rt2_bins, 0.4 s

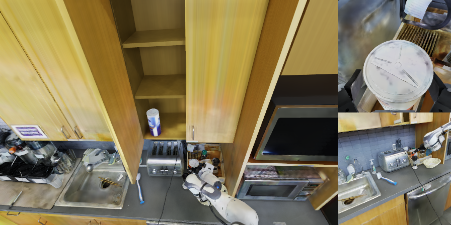R 756 -31 159, 78 36 -51, 41 -91 -1, 87. Camera -2 37 1286, 79 9 -61, 6 -100 -7

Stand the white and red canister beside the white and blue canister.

0 128 128 128 128 128 128 0
